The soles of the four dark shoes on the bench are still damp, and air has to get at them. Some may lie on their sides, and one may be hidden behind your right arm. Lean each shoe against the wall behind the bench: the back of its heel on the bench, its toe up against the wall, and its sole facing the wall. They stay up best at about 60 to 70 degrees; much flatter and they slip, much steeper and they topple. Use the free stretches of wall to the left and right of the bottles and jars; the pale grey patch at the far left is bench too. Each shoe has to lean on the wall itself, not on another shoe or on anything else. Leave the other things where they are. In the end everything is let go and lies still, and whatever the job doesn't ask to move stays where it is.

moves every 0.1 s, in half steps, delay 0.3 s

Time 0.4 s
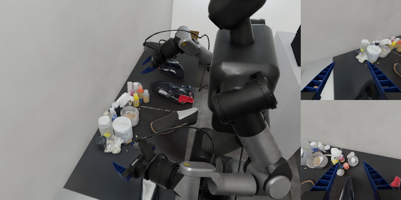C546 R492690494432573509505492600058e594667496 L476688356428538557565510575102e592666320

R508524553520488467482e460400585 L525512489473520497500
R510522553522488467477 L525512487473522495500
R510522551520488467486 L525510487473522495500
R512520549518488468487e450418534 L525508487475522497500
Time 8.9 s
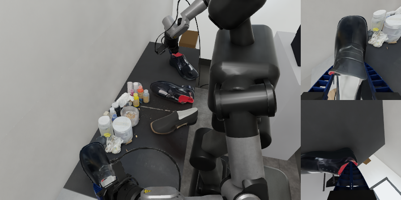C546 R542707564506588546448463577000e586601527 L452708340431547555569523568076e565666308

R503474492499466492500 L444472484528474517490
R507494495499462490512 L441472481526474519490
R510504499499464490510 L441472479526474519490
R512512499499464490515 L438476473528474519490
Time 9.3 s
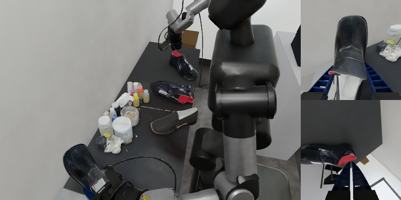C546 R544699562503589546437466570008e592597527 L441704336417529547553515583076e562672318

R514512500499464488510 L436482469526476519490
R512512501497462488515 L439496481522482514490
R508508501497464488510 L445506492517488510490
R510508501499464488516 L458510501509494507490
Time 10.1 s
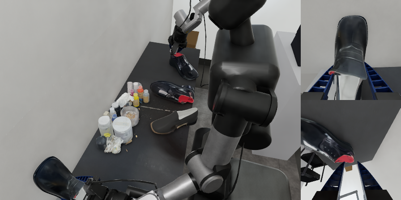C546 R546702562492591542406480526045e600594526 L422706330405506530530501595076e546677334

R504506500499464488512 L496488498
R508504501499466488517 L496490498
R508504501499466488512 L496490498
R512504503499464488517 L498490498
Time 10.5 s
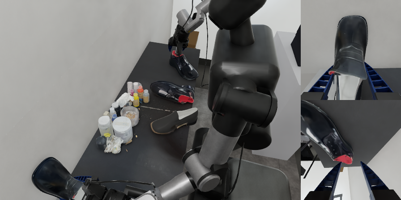C546 R546703561489592538401489499066e602593526 L421706331405506530530500595076e544677334

R514504500499464490511 L498494498e503498490
R522504499499466490515
R530504495497466490510 L502504502
R531504492497474494511 L502504502
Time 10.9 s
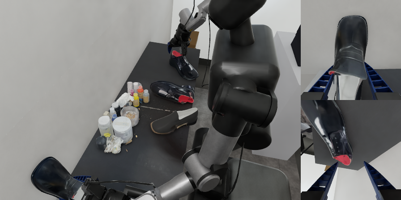C546 R548703561486593533405497469089e606592525 L420704330405504530530500595076e544677334

R530502495500484498506
R525502493500488498500
R521502493500490498500
R518502496500492498500
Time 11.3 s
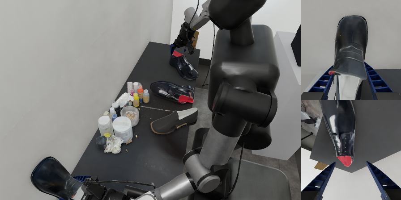C546 R552704559484594529411499454101e610590524 L421705330405505530530500595076e544677333

R516502498500494498500
R514502496500494498500
R514502496
R514502496500494498500
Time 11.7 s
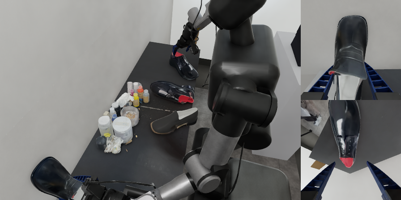C546 R555704558483594528414500449102e612589523 L421705330405505530530500595076e544677333

R512502499
R508502499e496492498
Re494492499
R504502500
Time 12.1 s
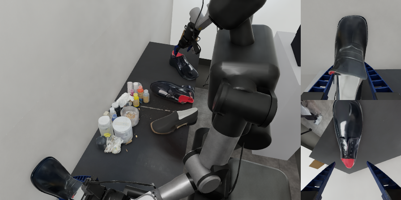C546 R557704558483595528416501446102e613588522 L421705330405505530530500595076e544677333

hold
hold
hold
hold
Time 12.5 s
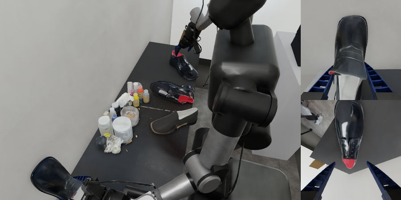C546 R558704558483595528416501446102e613587522 L421705330405505530530500595076e544677333

hold
hold
R504520502498506500500
R508538503498514500500
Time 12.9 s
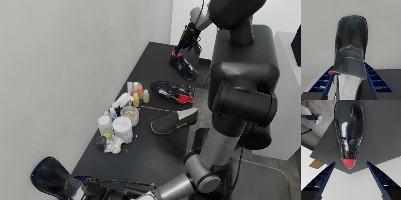C546 R558704558483595528416501446102e613588522 L421705330405505530530500595076e544677333

R511560505498512498500
R507568505498506498500
R507546505
R507540505
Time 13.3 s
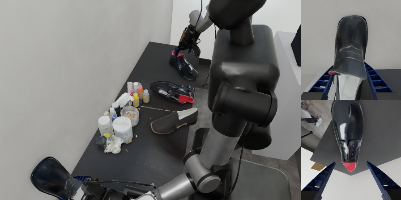C546 R558711558484595528413500451102e610590524 L421705330405505530530500595076e544677333

R503540508
R504544504
R502530504
R502524504
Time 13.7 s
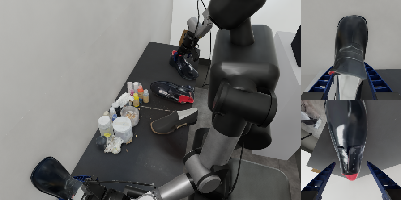C546 R558720559485595527412500452102e605596526 L421705330405505530530500595076e544677333

R502520504
R504518504
R504516504
R502514504
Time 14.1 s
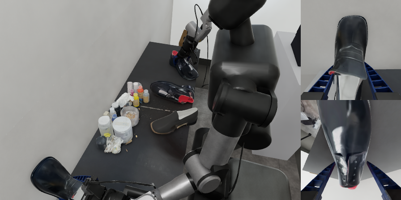C546 R558726559485595527412500452102e602600527 L421705330405505530530500595076e544677333

R502512504
R502510504
R502510504
R502510504 Le503498490
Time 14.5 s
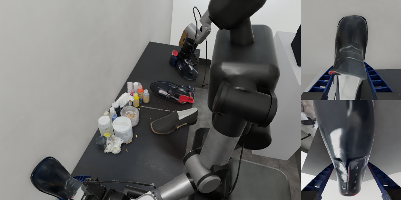C546 R558728559485595527412500452102e600602527 L421705330405505530530500595076e544677333

R502506504500502500460 L500500500500500500527e503498490
R502502504500502500460e508506501 L502502502498500500527
R500500502500502500460e508506501 L500502502500500500522
R500500502500500500460 L500506500500500498505
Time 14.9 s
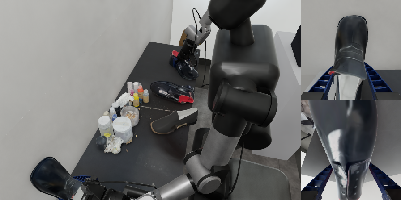C546 R558730559486595527412500452089e600603528 L421705330405505530530500595080e544677332

R500500502500500500460 L500504498
R500500502500500500460
L502504500
hold
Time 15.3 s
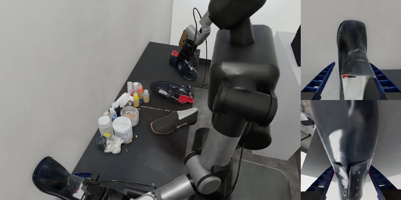C546 R558730559486595527412500452086e601604528 L420704330405504530530500595101e544676332

hold
hold
hold
hold
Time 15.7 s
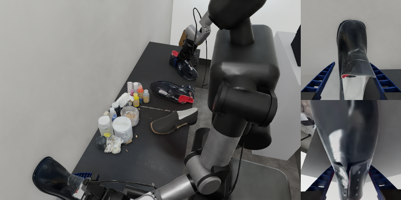C546 R558730559486595527412500452086e601603527 L421705330405505530530500595101e546676330

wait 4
R491476505498508504490 L524482501502506500500
R483450508495516507490 L549464502506514497500
R476450515493520511490 L555454502503518494500
R470462516491522513490 L549448502501518494500
R474474515491520513490 L545446503502518496500
R474476519493522513490 L536446516501520494500
R474480517491524513490 L528442529501522492500
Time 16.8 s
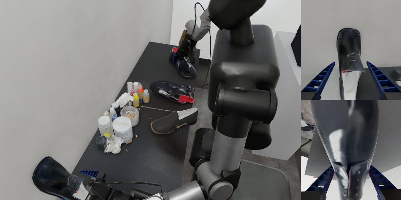C546 R556723559484596522406492465086e602600527 L430695331409506540540495592101e554675323

R476482515493520511490 L522448532499520492500
R476484517493520511490 L525474543495516493500
R478488515491522513490 L531492561493516491500
R476488515493522513490 L532500571493516491500
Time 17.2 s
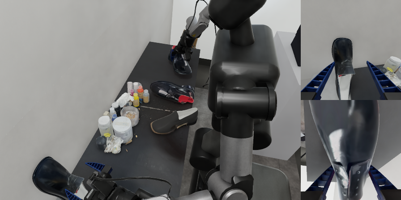C546 R551720561480596519403483481086e602599527 L436684335415510552552490585101e559669313

R478488515491522511490 L532504567493514491500
R477490513491522511490 L532510569493514491500
R478490517491520511490 L530510569493514491500
R479490513491522511490 L530510569493514493500
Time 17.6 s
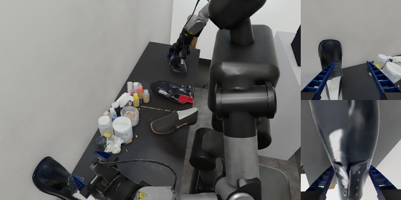C546 R547719563475595516403475499086e602599527 L442683347422518560559490580101e562665307

R478488517491522511490 L532512569491512493500
R477488513491522513490 L532514567493512491500
R478488515491522513490 L534512568493516491500e491490491
R480488514489522511490 L534510566493516493500e487494495
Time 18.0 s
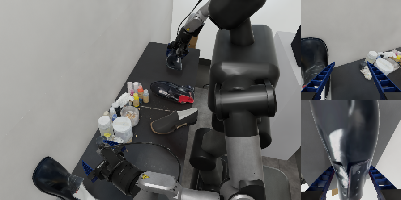C546 R544717565470595513406468516086e601600527 L448685361429525565565490575101e562661304

R478488517489520511490 L532504569495516493500
R478488515489522511490 L536504566495518493493
R480488514489522511490 L538502566495520493493
R480486514489522511490 L538504566497520492495
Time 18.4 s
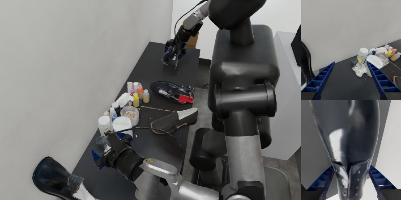C546 R539716566464593511413463533086e601601527 L455688374438533571572487569101e560659301

R478486517489522511490 L540500566497524492491
R476486517489522511490 L542498564499526490492
R478486515491520511490 L537496556499522492495
R478484515487522512490 L541496556501524492490
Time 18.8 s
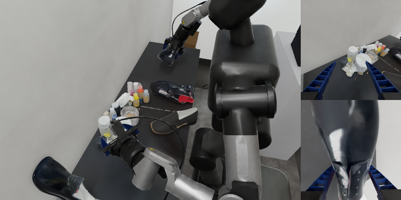C546 R536714568459591509423461550086e600603528 L463690387451539578580484558092e555657300

R474484517486526514490 L547494557501528490491
R478484519491520511490 L533492544501522492495
R482486514491518511490 L535494542499520494488
R478484515487522512490 L546496547497522492488
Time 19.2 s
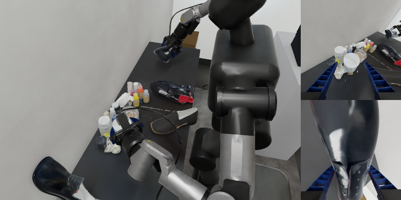C546 R531712571454588508435460565086e599605528 L472689398469542586588478543079e549656301

R478484517489520511490 L546494549497522490493
R478484517489520511490 L546492549493520493487
R478484515487522514490 L552494550489520493488
R478484515487522514490 L554496550489520493493e464504522
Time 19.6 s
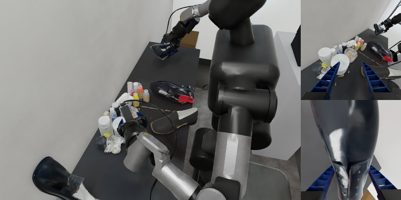C546 R527710573449586508448462576086e598606528 L480689407484544588591473530068e542656303

R478486517489520511490 L554496550487518493487e463506527
R478486517489520511490 L556494552487516493487
R478484515487522512490 L556494552485518496493
R478482515487522514490 L556498550483516494487
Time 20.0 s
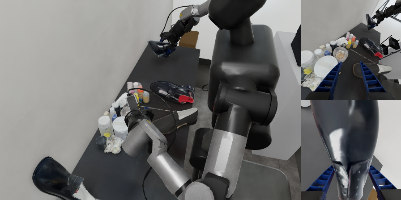C546 R524708575444582508462466586086e598608528 L491689416498552585592468521051e535656307

R478482515487522514490 L556496550481514496488
R480484516489522511490 L556496548481514496493
R480486518489520511490 L558496548482514498488
R476484517489522513490e504516500 L558498548482514498488
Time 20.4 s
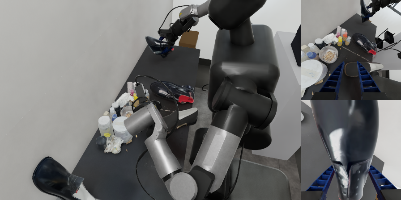C546 R519706577439578510481473594086e597610528 L504689427511564576592465516033e524656316

R478484517487522514490 L560498547484514498493
R482486514487520514490 L558502546486514498490
R482486514489522513490 L560506545488514499490
R482486516489522513490 L557508544490514499494
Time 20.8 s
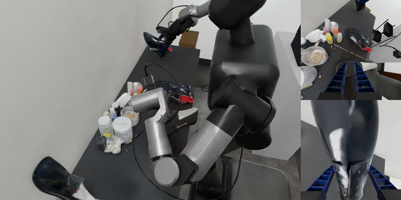C546 R515704579435575512495480598086e597612528 L514690434518572567592464514022e517657326

R479488513487522512490 L557510544492516501494e468484556
R478492517487522512490 L557516542494514501495e472480552
R476490517489520513490 L557518540496514502500
R474498517491518511490 L559522537500516502500
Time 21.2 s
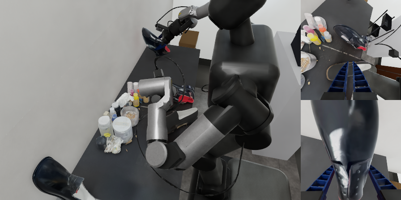C546 R512704581432571516512489599086e596614528 L527692443526576559593463507010e512657339

R472506519493518511490 L557524538504516504500
R472508517493514509490 L552524534504514504500e504508532
R479502513495510507490 L535514522504510502500e496498521
R487498512498504504490 L524514515504508502494
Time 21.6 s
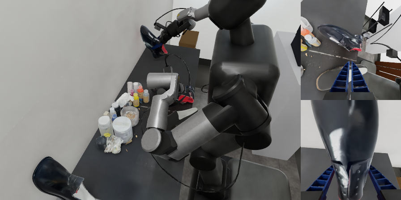C546 R507705584429568520525497597086e594618527 L538696451530577556594465498006e510657348

R491498509 L524516515506508503494
R493498509 L528516515506506503500
R493498509 L521514512506506501500
R495498507 L517510510504506500500
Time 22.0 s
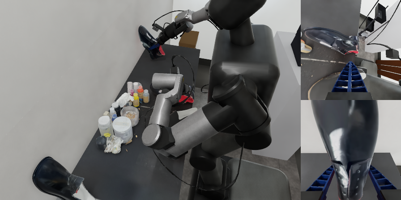C546 R505707585429567521528500596086e590621527 L545700455533575557594466490000e511659352

R495496507 L513508507502502500500
R497494506500502502490 L513506507504502502500
R497494506 L511506507
R497496506 L511504505502504500500
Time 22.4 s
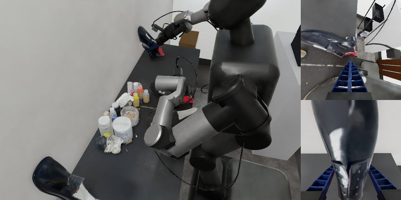C546 R503708585429567521528500596086e589623526 L548702457534574558593467486000e513661353

R497496506 L509504505
R497494506 L509504505502502502500
R497494506 L507502505
R499494506 L504500504
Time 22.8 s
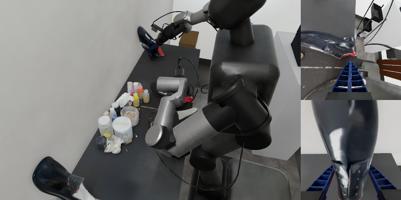C546 R503708585429567521529501596086e588624526 L550703457535573558593468484000e513662353

R501494506
R501492506
R501492506
R500494504
